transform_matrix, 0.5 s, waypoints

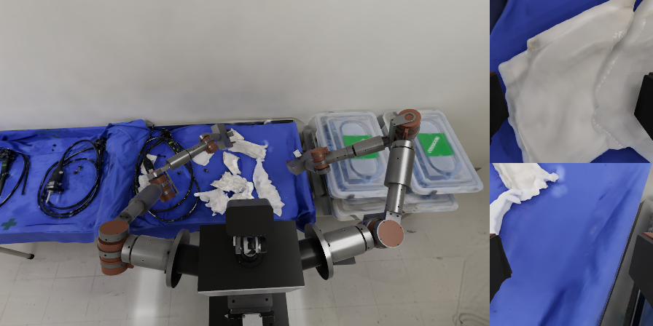R 470 -267 197, 63 18 -76, 45 -88 17, 71. L 726 63 49, 51 -46 -73, -86 -33 -40, 72. Camera -174 22 1321, 49 -3 -87, -5 -100 0
right matrix: 0.630 0.453 0.631 0.470 0.449 -0.875 0.180 -0.267 0.633 0.170 -0.755 0.197; gripper: 0.071
left matrix: 0.054 -0.857 0.512 0.726 -0.827 -0.326 -0.458 0.063 0.559 -0.399 -0.726 0.049; gripper: 0.072

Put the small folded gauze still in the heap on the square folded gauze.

right matrix: 0.630 0.453 0.630 0.470 0.449 -0.875 0.180 -0.267 0.633 0.170 -0.755 0.197; gripper: 0.072
left matrix: 0.066 -0.854 0.515 0.726 -0.826 -0.336 -0.452 0.064 0.560 -0.396 -0.728 0.040
